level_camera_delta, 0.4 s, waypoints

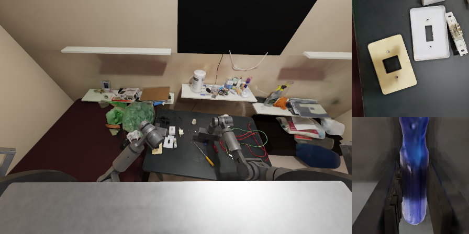R 258 935 458, 0 100 0, 97 0 -24, 15. L -120 723 421, 9 91 40, 98 0 -22, 96. Base. Camera 953, 0 79 62, 100 0 0

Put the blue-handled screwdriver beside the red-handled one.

R500501500500500500485 L500499500500500500500 B500500500
